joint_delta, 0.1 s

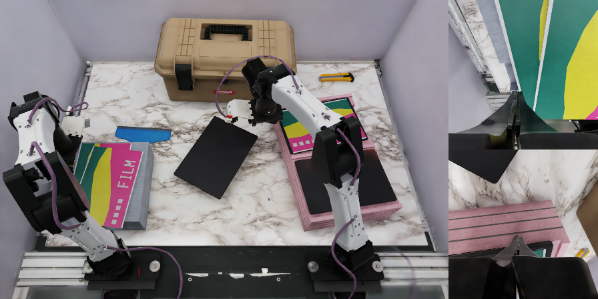R joints 28 128 118 -71 3 -72, 425 -124 107, 14 2 -99, 98 16 14, 0. L joints 28 97 78 -69 1 35, 239 461 123, 3 3 -100, -12 -99 -3, 0. Camera -156 25 960, 49 0 -87, 0 -100 0

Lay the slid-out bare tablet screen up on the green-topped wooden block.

R500500500496499500500 L502500495490508507501
